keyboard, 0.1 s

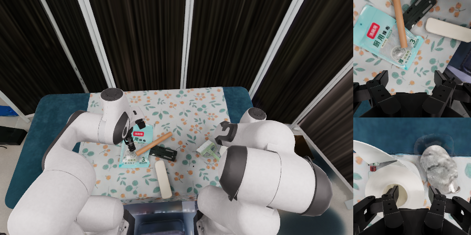R 330 985 458, 0 100 0, 14 0 -99, 52. L -192 845 423, -1 100 -1, 49 -1 -87, 78. Camera 1104, 2 83 55, 100 -3 0

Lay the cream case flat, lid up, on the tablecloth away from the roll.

R> r9 x1 L> d14 f11 s7 q7
